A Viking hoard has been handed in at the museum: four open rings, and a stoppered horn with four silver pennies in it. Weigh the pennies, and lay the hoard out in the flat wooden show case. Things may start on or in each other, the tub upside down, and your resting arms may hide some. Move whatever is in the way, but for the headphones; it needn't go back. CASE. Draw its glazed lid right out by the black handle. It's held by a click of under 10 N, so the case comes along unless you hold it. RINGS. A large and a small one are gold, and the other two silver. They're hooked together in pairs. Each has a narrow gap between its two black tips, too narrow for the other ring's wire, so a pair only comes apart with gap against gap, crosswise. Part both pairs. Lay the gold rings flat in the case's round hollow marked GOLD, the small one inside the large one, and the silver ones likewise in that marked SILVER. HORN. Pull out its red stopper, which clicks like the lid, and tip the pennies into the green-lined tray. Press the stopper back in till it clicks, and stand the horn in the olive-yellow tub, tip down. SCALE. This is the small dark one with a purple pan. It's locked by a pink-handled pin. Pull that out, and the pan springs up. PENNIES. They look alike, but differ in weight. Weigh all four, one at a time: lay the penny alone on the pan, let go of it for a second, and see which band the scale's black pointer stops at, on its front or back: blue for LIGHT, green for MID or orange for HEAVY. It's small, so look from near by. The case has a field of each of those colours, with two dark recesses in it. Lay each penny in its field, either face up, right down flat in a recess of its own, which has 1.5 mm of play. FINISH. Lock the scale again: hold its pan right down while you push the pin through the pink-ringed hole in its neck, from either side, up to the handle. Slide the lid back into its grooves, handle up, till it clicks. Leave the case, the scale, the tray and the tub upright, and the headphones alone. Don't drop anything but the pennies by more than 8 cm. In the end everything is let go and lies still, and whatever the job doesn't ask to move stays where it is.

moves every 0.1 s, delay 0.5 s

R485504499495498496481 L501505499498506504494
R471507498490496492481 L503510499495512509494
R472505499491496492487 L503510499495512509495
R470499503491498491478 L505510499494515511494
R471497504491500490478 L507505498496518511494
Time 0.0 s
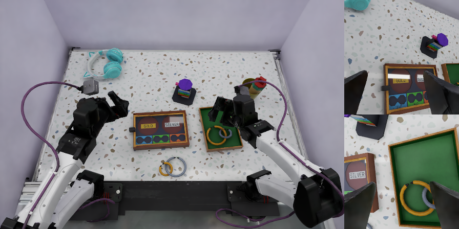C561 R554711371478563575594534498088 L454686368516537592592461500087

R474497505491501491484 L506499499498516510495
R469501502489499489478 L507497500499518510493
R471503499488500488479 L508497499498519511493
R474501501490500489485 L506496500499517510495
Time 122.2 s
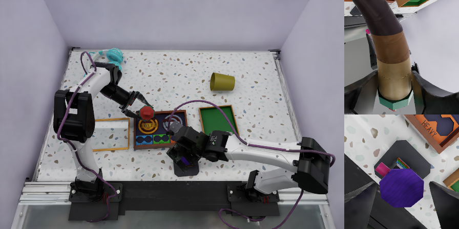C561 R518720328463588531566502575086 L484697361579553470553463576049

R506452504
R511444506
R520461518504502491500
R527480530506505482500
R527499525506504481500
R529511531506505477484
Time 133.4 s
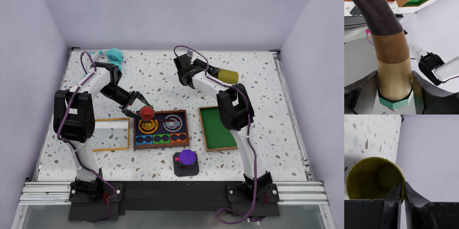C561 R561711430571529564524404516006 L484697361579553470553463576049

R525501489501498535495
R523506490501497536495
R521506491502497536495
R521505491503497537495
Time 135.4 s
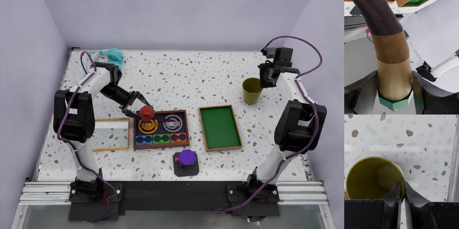C561 R607712411505578562599490504006 L484697361579553470553463576049

R494497506507497511495
R493496507506497510495
R492493508506497509495
R492493508506497508495
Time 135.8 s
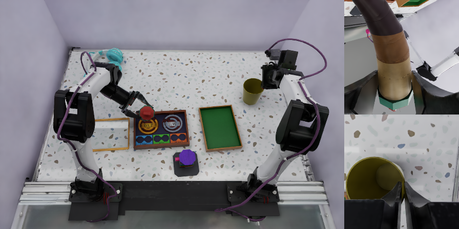C561 R608713411500577564600497504006 L484697361579553470553463576049

R493493508506497508495
R493493508506497508495
R494494507505497507495
R493496505504497506495
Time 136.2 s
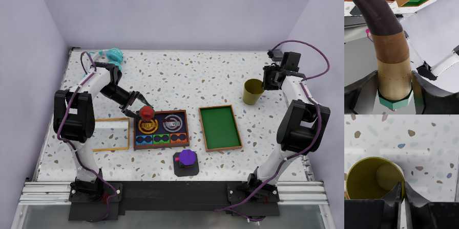C561 R609714411497576565600501504006 L484697361579553470553463576049

R493497503502497504495
R494499502501498503495
R497500500
hold
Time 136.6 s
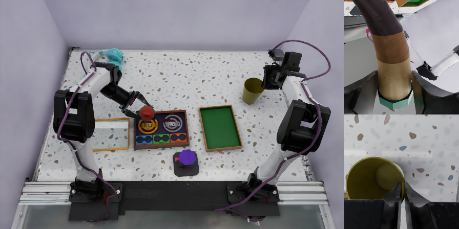C561 R609713412495574567600503504006 L484697361579553470553463576049

hold
hold
hold
hold
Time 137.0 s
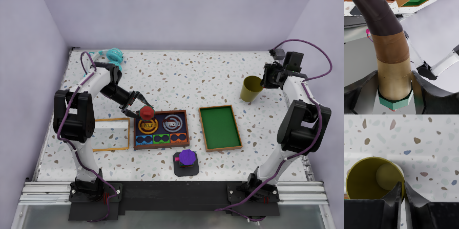C561 R607712413490572569600507506006 L484697361579553470553463576049

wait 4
R499504500
R498507500
R497510501499499499495
R496511501
R496513501
R497515501
R498513501
R498511502
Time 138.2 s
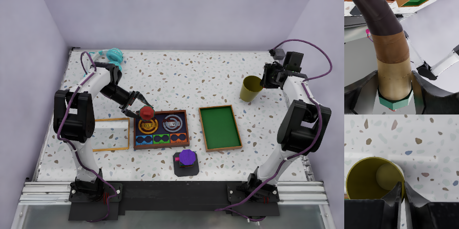C561 R607712413490572569599508507006 L484697361579553470553463576049

R498507502
R498506502
R498506501
R498506500
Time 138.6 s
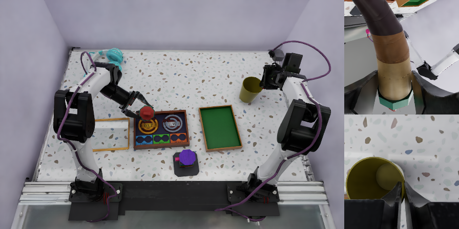C561 R607713413489572569599508507006 L484697361579553470553463576049

R499506500
R499504500499500499525
R498502501499500499525
R498500501500499500522
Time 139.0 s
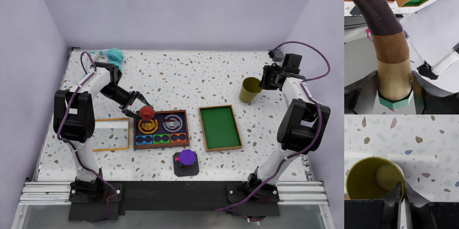C561 R607714413490572569599508507006 L484697361579553470553463576049

hold
hold
hold
hold
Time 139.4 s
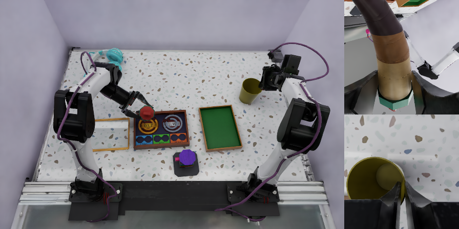C561 R607716413490572568600508506018 L484697361579553470553463576049

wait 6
R500487495 L514504503503499500490
R502475490500500500500 L529506507507498500490
R502471490 L530507509508497499490
R502461489 L538507511511496498490
R502454488503501499500 L540506517513494498490
R502451485503501499500 L545507520514493497490
